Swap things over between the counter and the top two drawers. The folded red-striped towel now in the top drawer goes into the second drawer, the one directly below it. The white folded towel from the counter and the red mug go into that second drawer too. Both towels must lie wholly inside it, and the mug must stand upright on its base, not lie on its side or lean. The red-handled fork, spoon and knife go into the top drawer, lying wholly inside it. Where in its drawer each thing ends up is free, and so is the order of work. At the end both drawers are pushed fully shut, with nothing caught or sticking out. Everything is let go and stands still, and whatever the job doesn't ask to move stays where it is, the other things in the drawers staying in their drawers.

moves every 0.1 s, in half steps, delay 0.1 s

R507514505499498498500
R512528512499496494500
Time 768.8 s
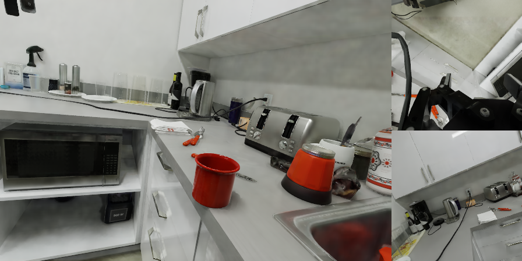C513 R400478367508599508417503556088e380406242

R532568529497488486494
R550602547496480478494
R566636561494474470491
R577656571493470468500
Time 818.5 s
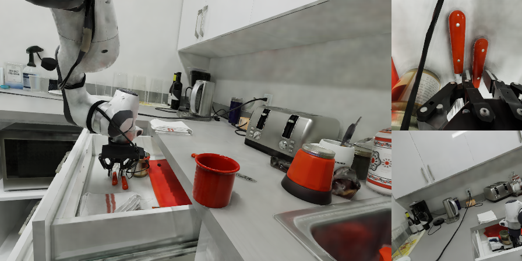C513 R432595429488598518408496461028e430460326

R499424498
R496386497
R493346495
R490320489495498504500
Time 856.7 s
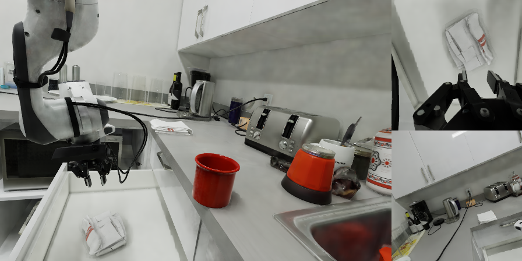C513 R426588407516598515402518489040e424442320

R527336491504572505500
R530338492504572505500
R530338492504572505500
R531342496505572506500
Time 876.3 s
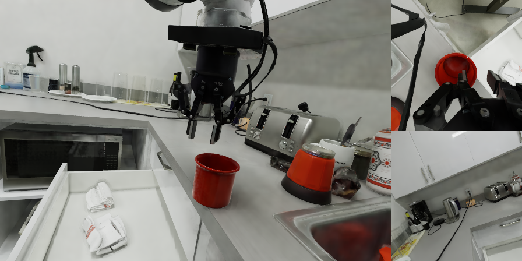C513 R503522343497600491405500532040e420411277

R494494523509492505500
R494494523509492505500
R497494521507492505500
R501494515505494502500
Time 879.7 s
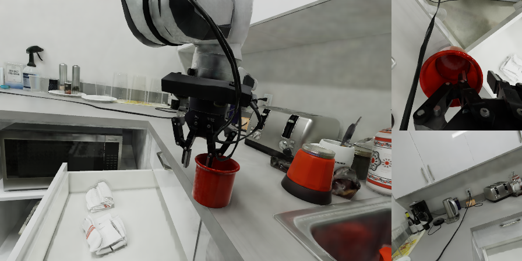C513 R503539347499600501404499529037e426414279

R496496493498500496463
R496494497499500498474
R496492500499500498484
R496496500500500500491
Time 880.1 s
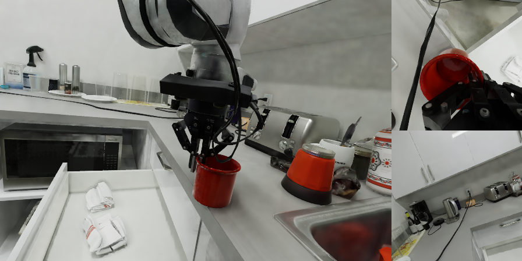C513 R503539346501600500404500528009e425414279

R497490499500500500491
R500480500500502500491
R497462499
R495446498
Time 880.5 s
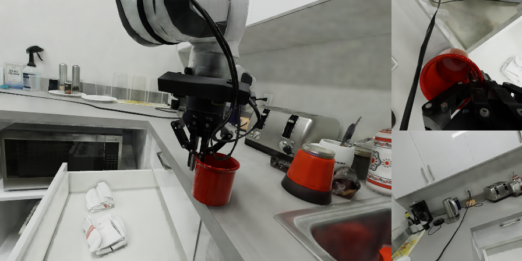C513 R503537346502600500404501528009e423413278

R489448496
R488452497
R488470497
R487484500501500506491
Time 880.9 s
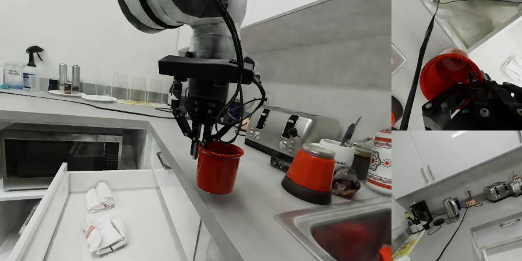C513 R503531345504600500404503528009e420411277

R487494502501502506491
R490498503502502508491
R490498503502502508491
R491498504502502508491
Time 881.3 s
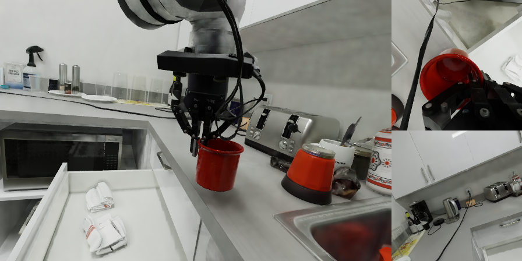C513 R503530345503600500404503528009e419411277

R493496504501500506491
R498496505
R503494505
R503496505
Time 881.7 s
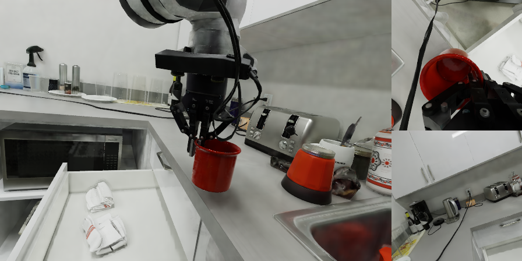C513 R502530345501600500404501530009e419411277

R503498505
hold
hold
R501504502
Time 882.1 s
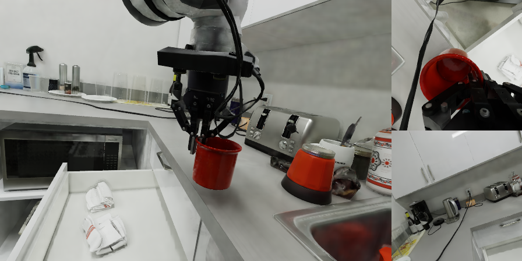C513 R502529345501600500404500528009e419411277

R501504502
R503504501
R503504501
R493504512500498500491
R484504526500494500491
R456502561500486500491
R434500592500480500491
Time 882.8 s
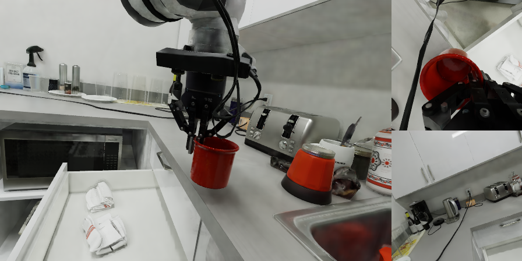C513 R499530348500600500403500526009e419411278

R408498621499474498491
R392498635499470498491
R376504629499472498491
R370512617496476497491
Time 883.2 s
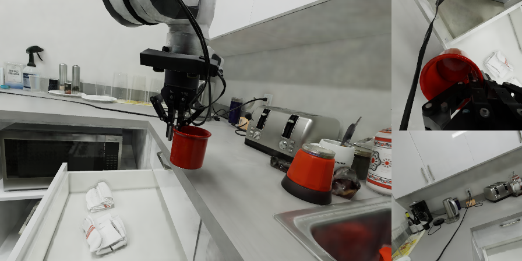C513 R483529368499600502400498510009e417411282

R366528577496484495491
R366542545496492495491
R387582511496498493491
R409618491498502492491
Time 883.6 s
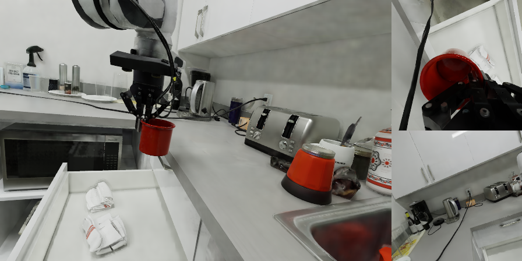C513 R460534379496600500400496501009e416412286

R445656478500502491491
R469680477501504493491
R492694479501504493491
R505700482502504495491
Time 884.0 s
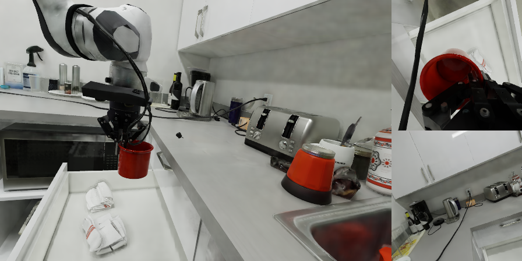C513 R452556376498600499400498502009e420417293

R507702488502502495491
R508702489502502495491
R509698496502502495491
R509696500504502494491
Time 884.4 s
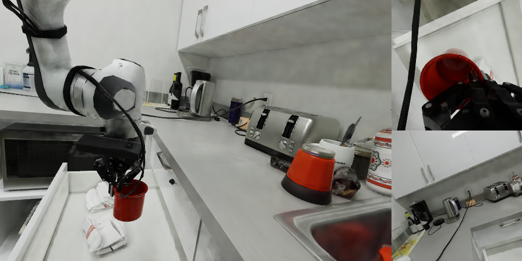C513 R453585372498600498400498502009e431431304

R511694504504500494491
R511692504504500494491
R510670506505500496491
R511648508505500496491
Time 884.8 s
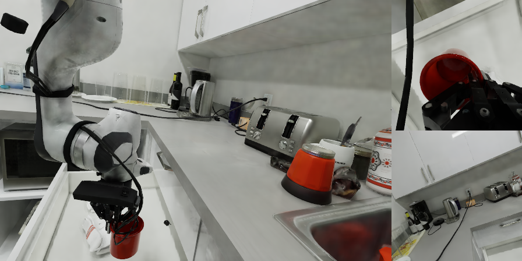C513 R454612370498600498400498503009e437449316

R510612511504500494491
R509582514504500494491
R507560514504500494491
R504550513504500494491
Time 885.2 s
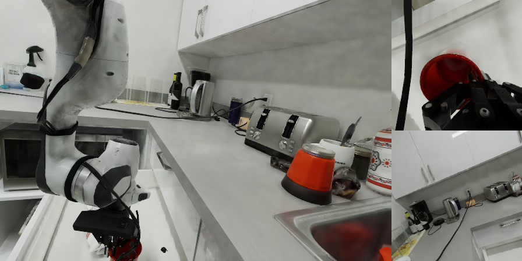C513 R454627370498600498400498503009e439463321

R505542511505500493491
R504536509505500493491
R503526505504500494491
R501516506504500494491
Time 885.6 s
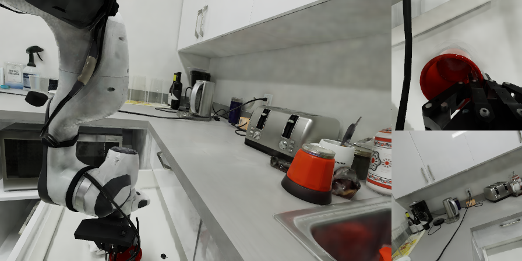C513 R455633370498600498400498503009e439469322

R501506506505500496491
R501502506505500496491
R500500504505500496491
hold
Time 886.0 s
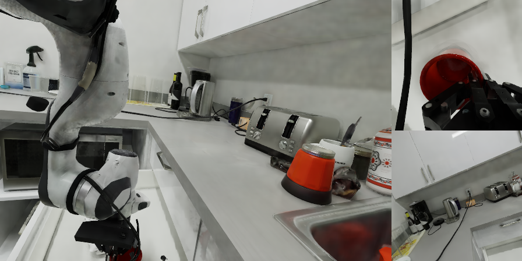C513 R455633371499600499400499503009e439470323

R498500501503500496527
R496500497501500497527
R496500497499500498526
R497498495500500500516
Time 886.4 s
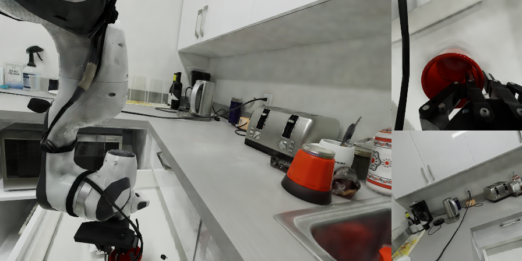C513 R455634372500600500400500503029e439470323

R497498495500500500507
R499498494
R500498496
hold
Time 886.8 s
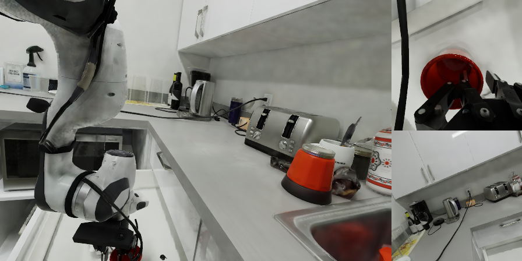C513 R455634371501600500400501503036e438470323

hold
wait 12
R499484498
R499468498
R497422499
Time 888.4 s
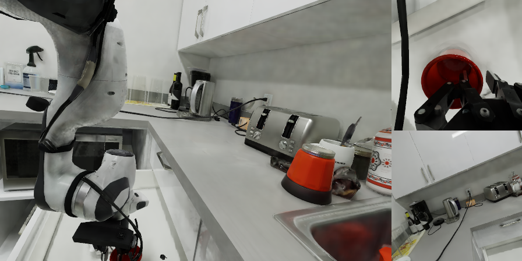C513 R455632371501600501400501503036e438467323

R494382501498498501500
R470358512490490494500
R445350520481482489500
R405366538470470479500
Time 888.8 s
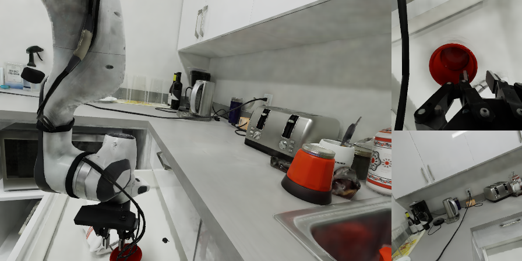C513 R454617374503600500400503499036e432456322

R370388557464462471500
R351408568460458464500
R346422573462456458500
R348440563475460459500
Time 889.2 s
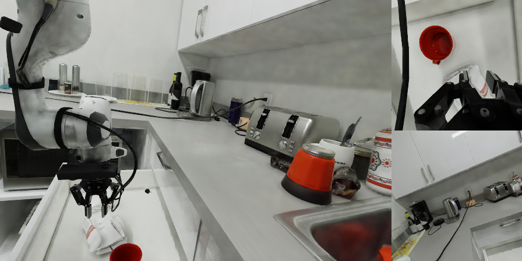C513 R430601383518597484404514476036e413444325

R351452555489464459500
R355472526511474463500
R356482506526482467500
R366494485536488474500
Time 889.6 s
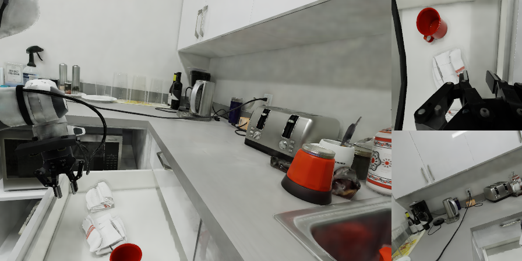C513 R405595389538592489413532461036e390441327

R371498476542490477500
R383510479542492477500
R390518485544492476500
R411548501541494466500
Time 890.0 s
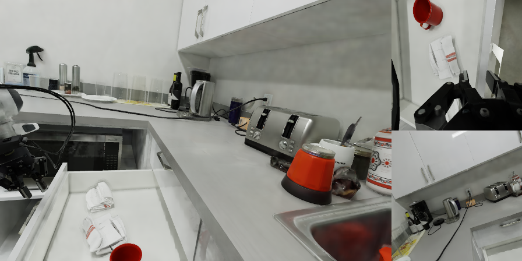C513 R386596385550586510421550465036e370441324

R429578515539494461500
R460604528533496453500
R483620546529496450500
R495606554522498458500
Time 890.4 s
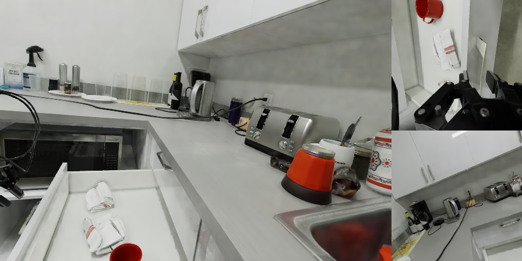C513 R376605382564573524432569473036e352450321

R499590554517498467500
R502560546510498480500
R502534537507500488500
R501516529505500493500
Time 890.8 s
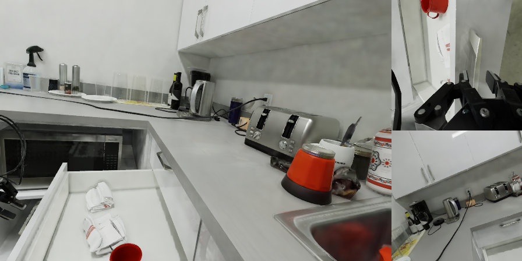C513 R376615386572563529442577476036e344464322

R499508521505502496500
R497506517
R497508512
R497510508
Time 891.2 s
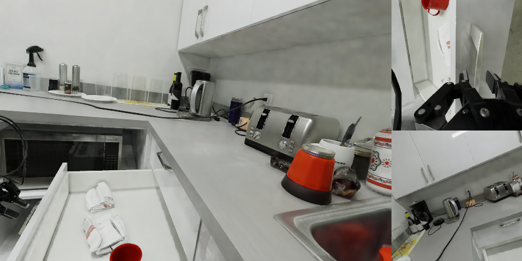C513 R377614389572562530442578477036e344466323

R497510504
R498508501
hold
hold
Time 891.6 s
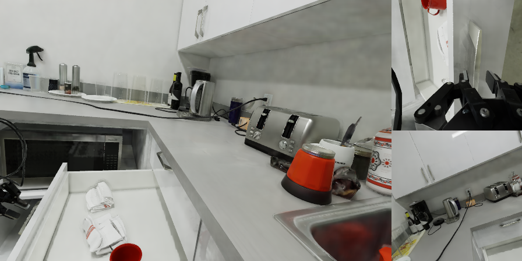C513 R376616389573561529443579478036e343468323

hold
R502496499
R502496499
hold
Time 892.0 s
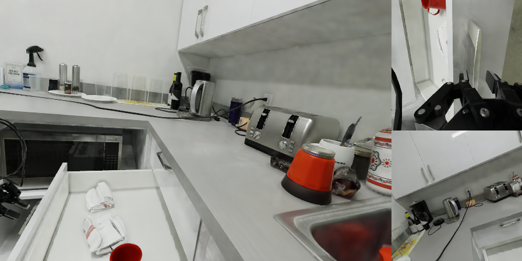C513 R376616389574561530443579479036e343469323

hold
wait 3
R507510501
R515522504
R526534507
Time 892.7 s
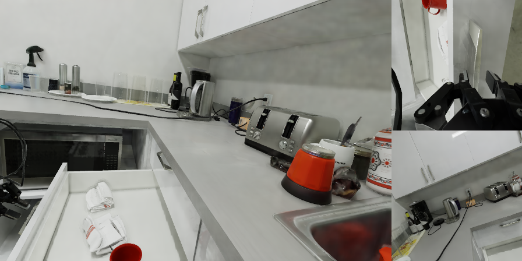C513 R377616389574561529443579478036e343469323

R532546511
R535544516
R532538520
R531530523
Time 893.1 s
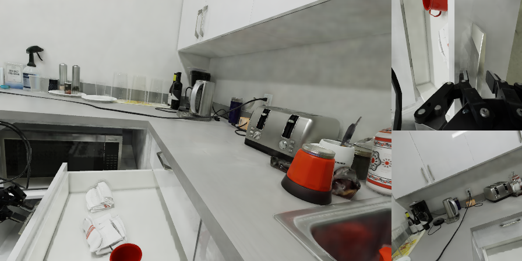C513 R382619390575560528444580478036e344472324

R529522524
R546518531
R568516538
R603516552
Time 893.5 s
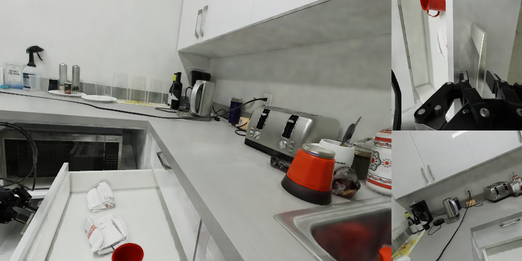C513 R385620391574561528443579479036e346473325

R633516562
R657516570
R668516576
R671516577
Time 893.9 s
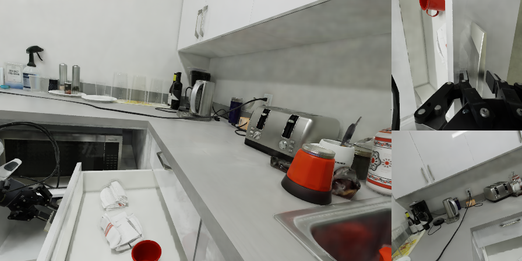C513 R402620398574561528443579479036e352475330

R668516576
R663516574
R658516572500494500500
R655518571500494500500
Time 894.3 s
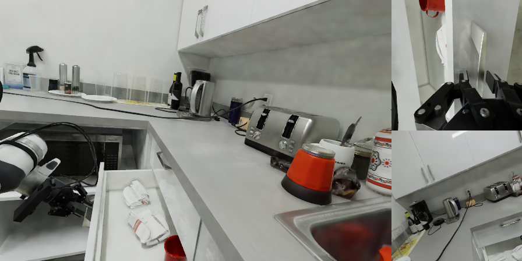C513 R425620407574561527442579479036e364479335

R655518571500494500500
R656518573500494500500
R659518574500492500500
R659518574503492501500
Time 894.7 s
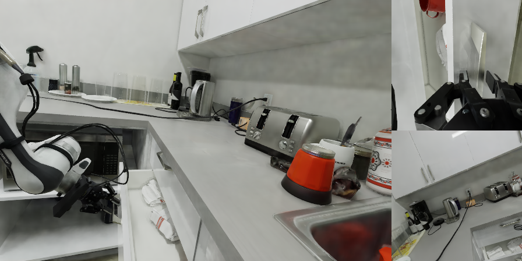C513 R446620415574561526442579479036e377485339

R658518572503492501500
R639520566502492499500
R619520557502492499500
R593520548503494501500
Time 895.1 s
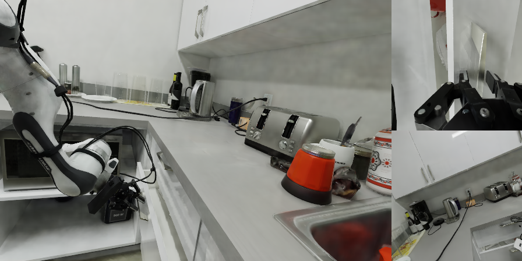C513 R467619423575561527443579478036e391491340

R571522541
R547524533
R531524527
R523524520e550530489
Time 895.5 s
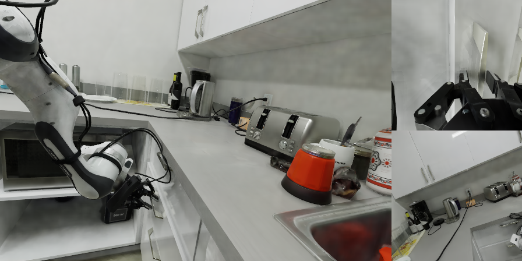C513 R476619428575560528444580478036e399495339

R520522517e548526490
R521520512
R525514510
R523512506
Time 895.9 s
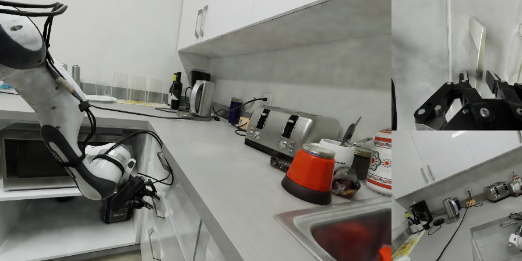C513 R476621429573562529442578478036e402497339

R521512506
R518512505
R515512504
R515512504
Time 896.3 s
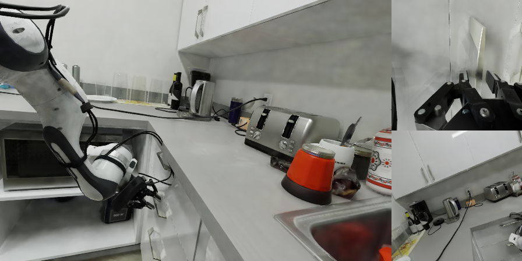C513 R477621430573562529442579478036e404498338

R514510502
R513506500
R513502500
R513498500
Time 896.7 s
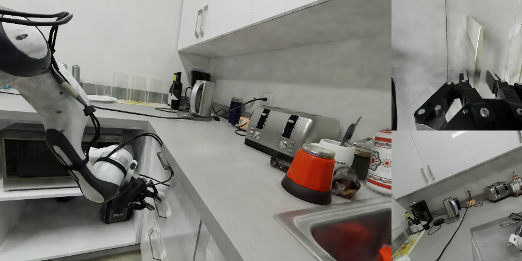C513 R477622430573562529442579477036e405499338

R513498500
R513496500
R513496500
R513496500
R513496500
R513496500
R513496500
R505488497
R499482494
R472460485
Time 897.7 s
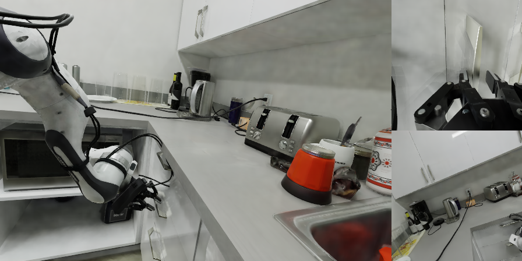C513 R477623430573562530443579477036e404498338

R447438473
R407408456500502500507
R371388441498502501507
R345378424497504504514
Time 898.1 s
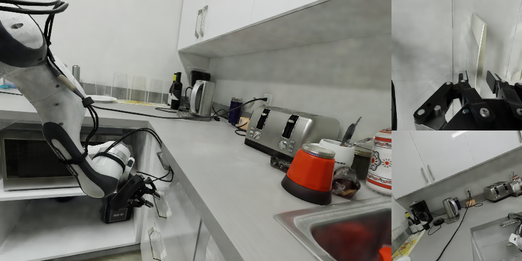C513 R472616430574560532445580477043e398491339

R337376408497506504508
R355386399495508504513
R377400398495508504506
R410424406496508506507
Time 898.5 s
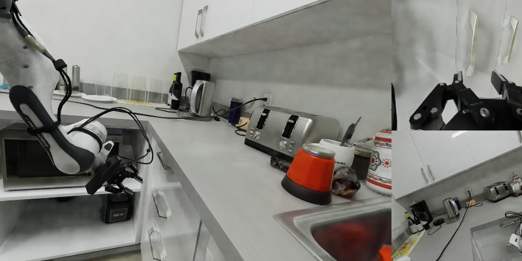C513 R452601426574559533446581477058e384474339

R435444416496508506500
R459464429498508505500
R471476441498506505500
R476484451497506504500e489458486
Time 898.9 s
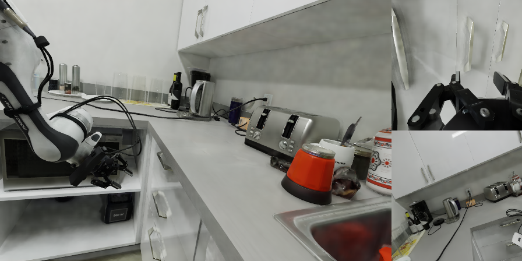C513 R447595421574560531445580477060e379465337

R477488458
R474490461
R473492462
R476492465
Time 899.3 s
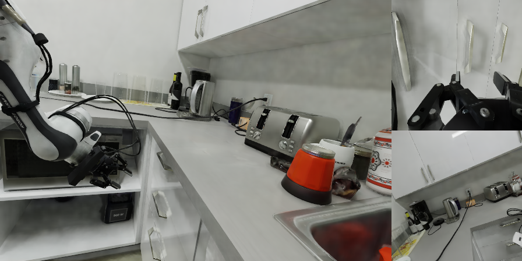C513 R446594420574560531444580477060e378462336

R485496465
R495502467
R503508474
R506508486
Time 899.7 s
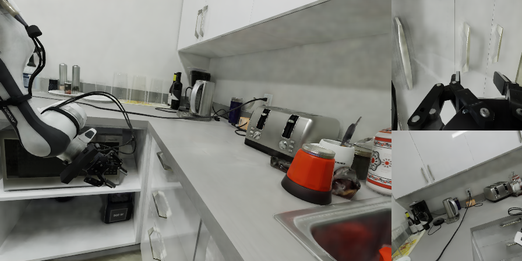C513 R443593416573561529443579478060e377459335

R505506497
R505504506
R504502509
R503502510
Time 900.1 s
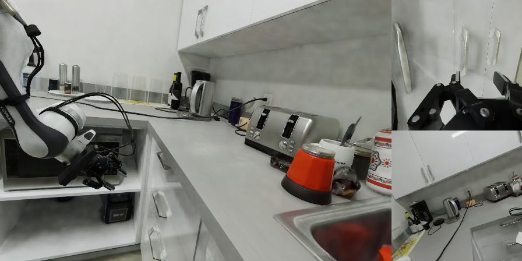C513 R443593415574561528443579477060e377459335

R503502510
R503502510
R504502507
R503504505
R504506503
R501506502
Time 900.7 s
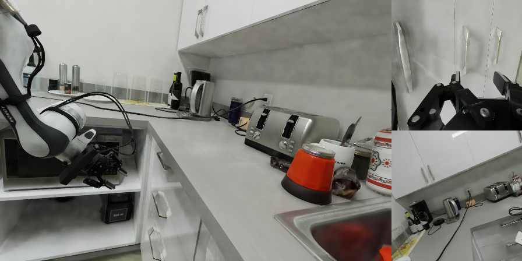C513 R443593416574561529443579478060e377459335

R501506502
R501506502
R501504502
R500504500
hold
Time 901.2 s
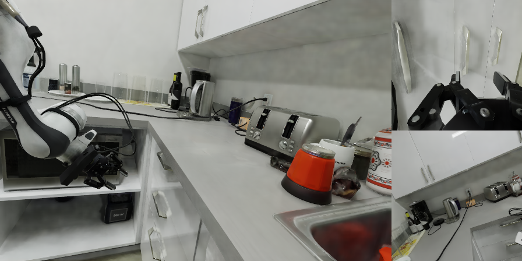C513 R444594416574561529443579478060e377460335

hold
hold
hold
hold
